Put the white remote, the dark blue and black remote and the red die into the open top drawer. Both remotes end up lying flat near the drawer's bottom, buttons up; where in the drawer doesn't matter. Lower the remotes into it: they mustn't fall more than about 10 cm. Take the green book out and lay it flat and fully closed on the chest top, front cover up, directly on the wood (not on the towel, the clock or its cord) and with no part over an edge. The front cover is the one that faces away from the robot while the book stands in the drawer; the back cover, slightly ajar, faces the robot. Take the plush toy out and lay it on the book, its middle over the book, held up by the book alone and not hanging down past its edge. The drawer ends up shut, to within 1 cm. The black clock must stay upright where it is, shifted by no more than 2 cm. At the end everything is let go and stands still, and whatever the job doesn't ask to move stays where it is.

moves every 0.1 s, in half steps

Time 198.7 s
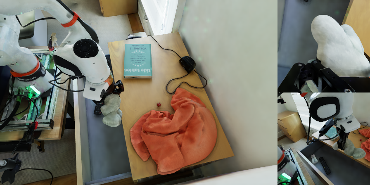C562 R474685341509600500589492544070e386544370

R519486580499506496490
R518486582498506497490
R519486584497506495490
R526486594495508496490
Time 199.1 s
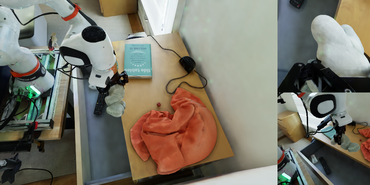C562 R478685350509600498591492541069e386544372

R519486577497506495490
R520488578498506497490
R525488578496508498490
R532488588493508497490
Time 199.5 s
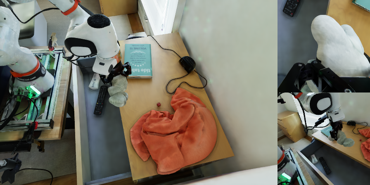C562 R482684363511599495593492536069e387543374

R528490573494506499490
R530492574494506502490
R532496575492506503490
R535496583492508503490
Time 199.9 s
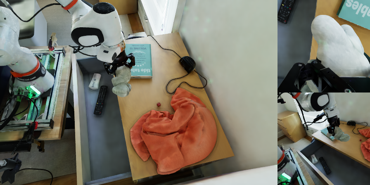C562 R485682373512599493594491533069e388544377

R528498568493506505490
R530498572493506505490
R531498573491508504490
R535496583491510504490
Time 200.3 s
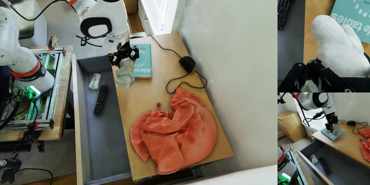C562 R490682385511599489595493529069e393545380

R528498568492506503490
R530498572492506503490
R533498572491508504490
R535496583491508504490
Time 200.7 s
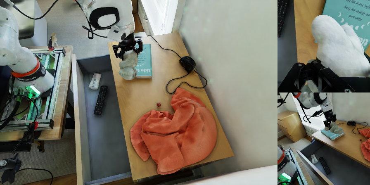C562 R495682396510598486597494525069e397546384

R531496569492506503490
R531498573492506503490
R531500573491508504490
R535498583490510502490
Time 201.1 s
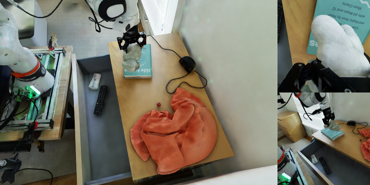C562 R499681405509598483598495521069e402548387

R529498570491506504490
R528516568492506503490
R528534566491506504490
R528548566490506502490
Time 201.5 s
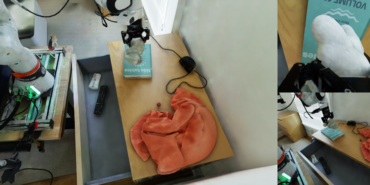C562 R503684416508598480598496517069e408551392

R524540552492504503490
R515546536494502502490
R510544518
R506542508
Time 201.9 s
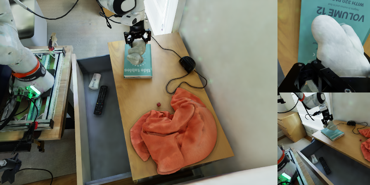C562 R505691421506597477599497515069e415556397

R504538509
R504532509e524516503
R506526508e520514501
R506522508
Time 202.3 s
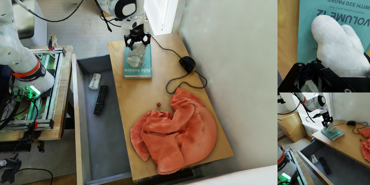C562 R505696421506597476599497515069e418558398

R506518508
R506518508
R504512509
R504512509
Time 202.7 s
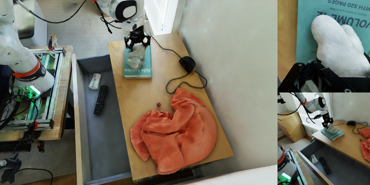C562 R505699421506597476599497515069e419559398

R504510509
R506506508500500500520
R504506509500500500520
R504504509500500500520
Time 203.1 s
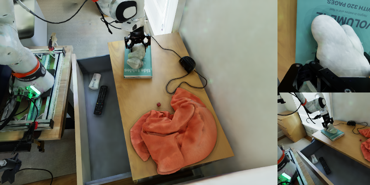C562 R505700421506597476599497515074e420559399

R504504509500498500515
R503504508
R501502509
R502502506
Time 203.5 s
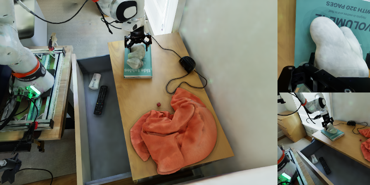C562 R506700422506597476599497515089e420560399

hold
hold
hold
hold
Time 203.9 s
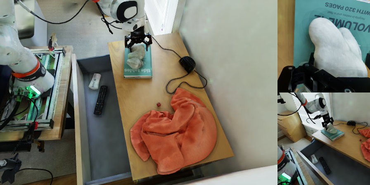C562 R506700422507597476599497516089e421560399

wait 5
R496464508
R493426517
R488384525
R483350531
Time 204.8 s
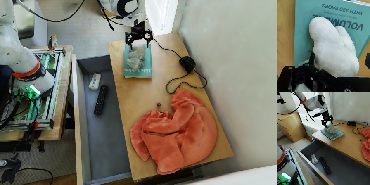C562 R507695424507597475599497516089e419559398

R487350499505494504500
R492364467509488506500
R498412433511482509500
R503456413512480511500
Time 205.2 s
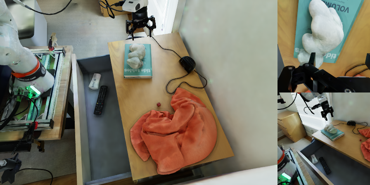C562 R510673420509596475598497522089e409552393

R503488406514480513500
R494504436512484511500
R497506443513484508460
R500504444515482507460
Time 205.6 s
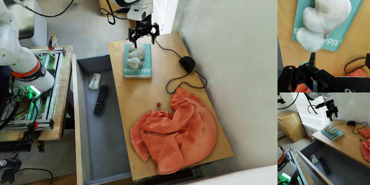C562 R512672407506597477596501529080e409551389

R505504433516480506460
R502504447515484504469
R505506443515484504485
R506510442515484504492
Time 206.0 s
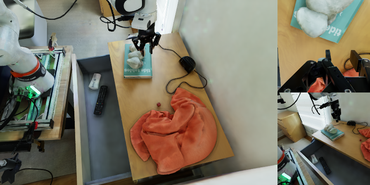C562 R515673397505598479593503536041e409551387

R512512433515480504500
R509512450514486503500
R511518446514486503500
R516524445514484503500
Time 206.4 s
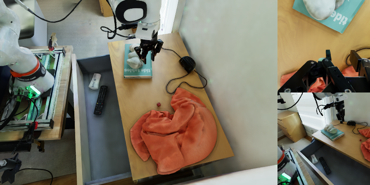C562 R517674385504598482590504543041e411551384

R522528436515482504500
R519522450512486504500
R526524446511486502500
R530528445513484501500
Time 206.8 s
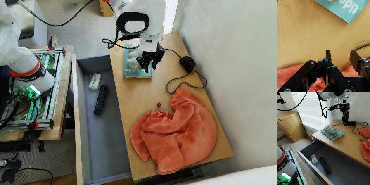C562 R518677376502599484587506549041e413552381

R534532437514482503500
R529526451513488501500
R533530446512488499500
R535532444512486499500
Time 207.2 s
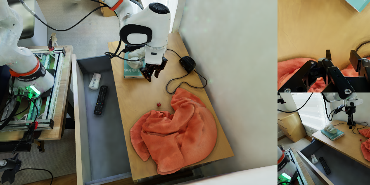C562 R521681366501599487583506555041e418555378

R536536436513484501500
R532528451510488500500
R534536447510488500500
R535542449512488499500
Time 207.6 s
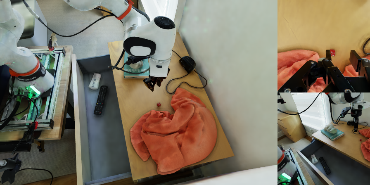C562 R524686355500599489579507561041e423559375

R534546447512486499500
R531540457510490498500
R527544472510492498500
R523544491509494496500
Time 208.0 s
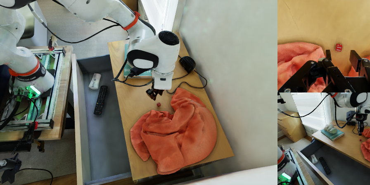C562 R526692347498600491576507564041e428564371

R520542501509496496500
R518538505509496496500
R517532503508496494500
R517524503508496494500
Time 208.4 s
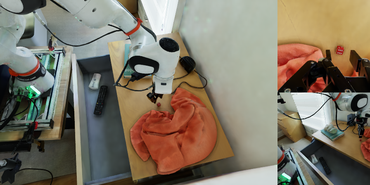C562 R527698346498600491575507565041e432567371

R516520501508498494500
R514518503508498494500
R514518503508498494500
R514518503509498496500
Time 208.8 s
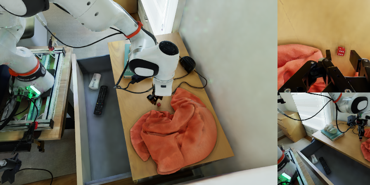C562 R527701345498600491575507566041e433568370

R514514503508498497500
R515508504507498495500
R513504505507498495500
R512500506507498495500
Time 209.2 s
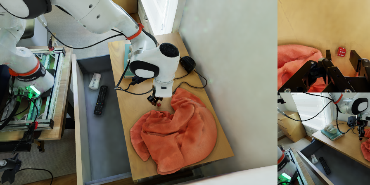C562 R528703345498600491575507566041e434569370

R512498506507498495500
R510498508507498495500
R509500506507498495500
R505502504
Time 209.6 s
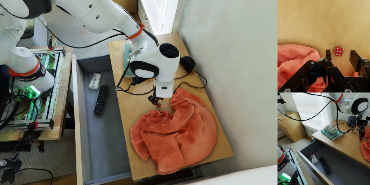C562 R529702346500600493575505566041e434569370

hold
hold
hold
hold
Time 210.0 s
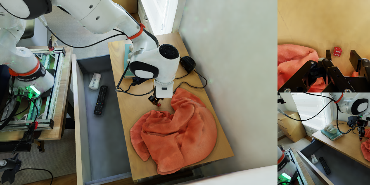C562 R529703346501600495574503567041e434569370

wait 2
R499512498504502502500
R501522497507502503500
R502528496509502503500
R506524498507502503500
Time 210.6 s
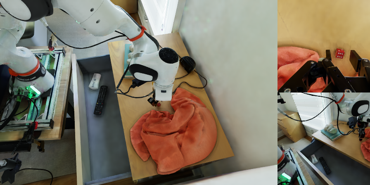C562 R529705345500600497575502566041e435570369

R507522503507500503500
R506518505
R506518508
R506518508
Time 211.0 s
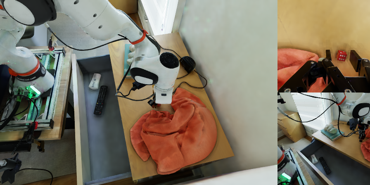C562 R529708345499600499575502566041e437573367

R505518507
R506514505
R506510505
R508504504
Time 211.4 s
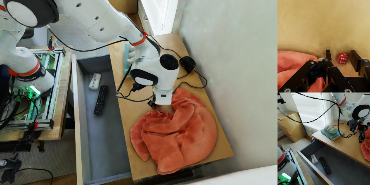C562 R529711345499600499575502566041e438574367

R506500505
R506498505
R506500505
R503500505
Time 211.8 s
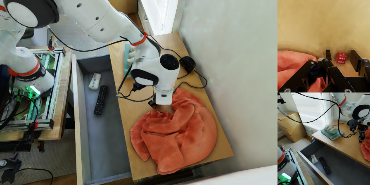C562 R529710345499600499575501566041e438574367

hold
hold
hold
hold
hold
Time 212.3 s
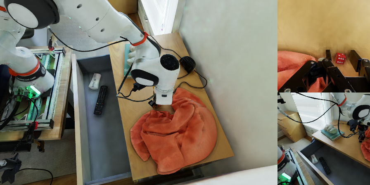C562 R530711345499600500575501566041e438574367

R500500500498500501460
R500498500498500501460
R500498500498500501461
R498500501498500501477
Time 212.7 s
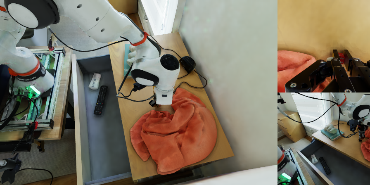C562 R530711345499600500575501566016e438574367

R498500501498500501485
R497500499498500501485
R497500499498500501485
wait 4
R500482500
R499462498
R501436497
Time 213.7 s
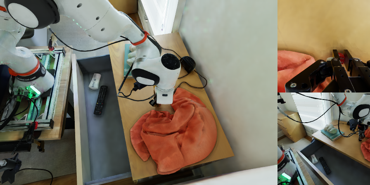C562 R530710346499600500575501566016e438574367

R499414498
R495426496
R492446496
R489472495
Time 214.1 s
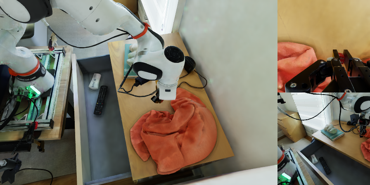C562 R531701346499600500575501566016e435570368

R488490496
R487496495
R488496496
R489496495
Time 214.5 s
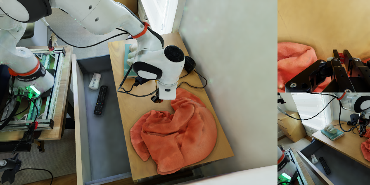C562 R531700346498600500575501566016e434570368

R489494495
R492492496
R496492498
R500494500
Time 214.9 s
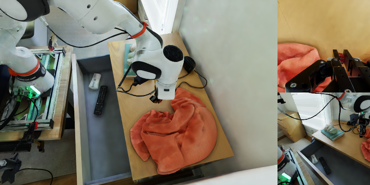C562 R530700345498600499575502566016e434569368

hold
hold
R503504501
R503504501
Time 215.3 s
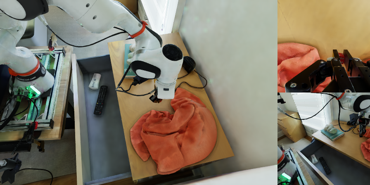C562 R530699346499600499575502566016e433569368

R502504499
R503502498
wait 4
R476502490500492500490
R446502479500482500490
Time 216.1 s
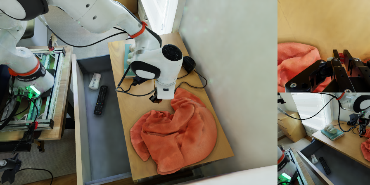C562 R529699345499600498574502567016e433568368

R431500475502476499490
R413494470503472501490
R401488466503468501490
R397484467504466499490
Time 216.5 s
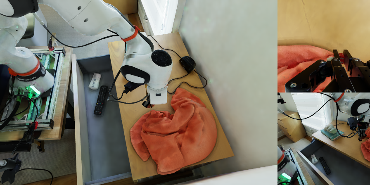C562 R519701340498600498566503575016e429565366

R418484479504472499490
R417484482504472499490
R415486483504470499490
R408488479503466498490
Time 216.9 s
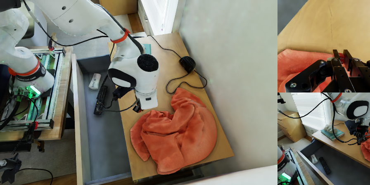C562 R507701335498600498555503583016e423560365

R425488484503474498490
R420486483503472498490
R417486482503470498490
R409486478502466499490
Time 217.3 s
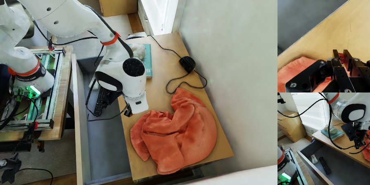C562 R498701332498600498546502589016e418557364

R425486484502474499490
R421484481502472499490
R419484481503470498490
R410486475503466498490
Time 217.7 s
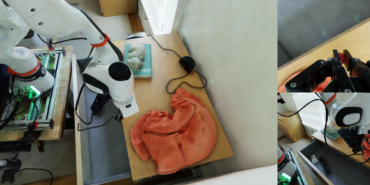C562 R485701327498600498532502595015e411553363

R427486482503474498490
R424490482503474498490
R423494483503470498490
R415498479503466498490
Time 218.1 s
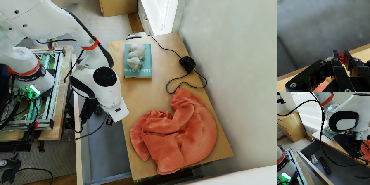C562 R474701323498600499519502598015e407551362

R433496483503474498490
R439516486503474498490
R448536488502470496490
R446554489502468496490
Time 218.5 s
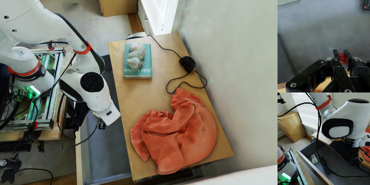C562 R465704320498600498505502600015e405551361

R460576491502470499490
R474592494503474501490
R488604496503474501490
R498584497503480501490
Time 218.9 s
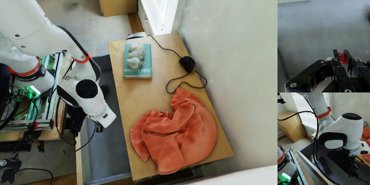C562 R460714320499600498494502600015e410554356

R503586493504482499490
R508588490504482499490
R511596488504480499490
R510578490503484501490
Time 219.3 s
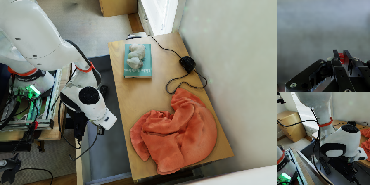C562 R459725320498600498487502599015e418561350

R512584492502488499490
R510590490502490499490
R509598489502492499490
R506582488502492499490
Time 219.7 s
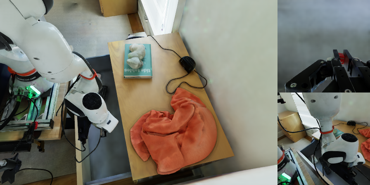C562 R459738320498600499482501598015e426571344

R506588488
R506592488
R506596488
R506582488
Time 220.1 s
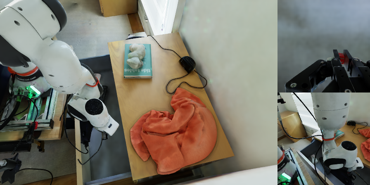C562 R459750320499600499481501598015e432582339

R506576488
R508566490
R508558490
R507552493
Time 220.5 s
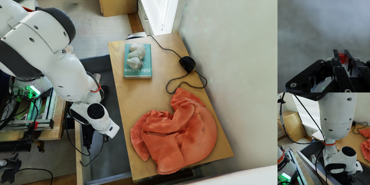C562 R459759320499600499480500598015e435590336

R507544493
R507538493
R505534494
R507530495
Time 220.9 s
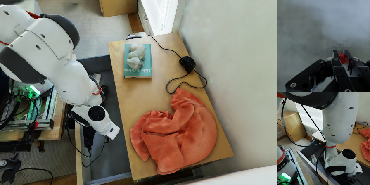C562 R459763319499600499480500598015e437595335

R507530495
R505530497
R505526497
R505520497500500500522
